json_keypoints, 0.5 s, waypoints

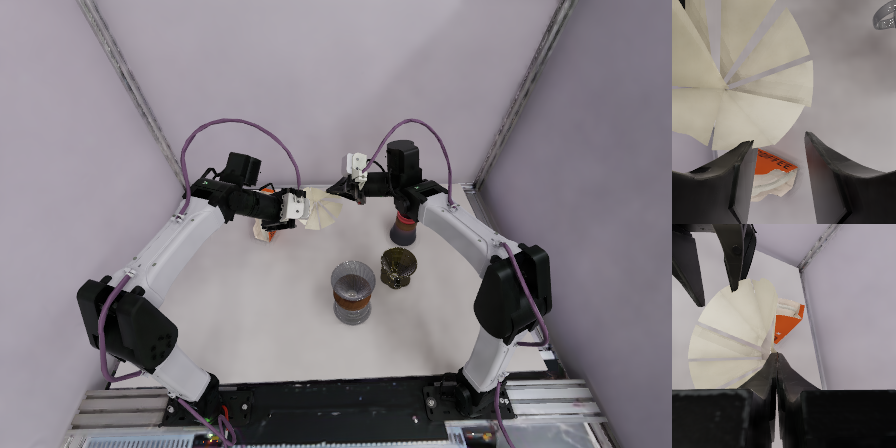R 416 9 310, 16 97 -16, 86 -7 50, 0. L 380 106 252, 31 -71 -63, -87 7 -50, 40. Camera -118 1 808, 65 0 -76, -2 -100 -1
{"right": {"points": [396.3, -107.6, 329.0, 407.4, 10.0, 305.3, 424.7, 8.6, 315.3]}, "left": {"points": [343.7, 191.5, 327.7, 354.4, 107.8, 237.2, 406.4, 103.8, 267.0]}}

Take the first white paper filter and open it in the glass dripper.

{"right": {"points": [396.0, -107.6, 328.6, 407.2, 9.9, 304.9, 424.5, 8.6, 314.8]}, "left": {"points": [343.0, 219.3, 330.6, 354.4, 136.2, 239.7, 406.5, 132.7, 269.3]}}
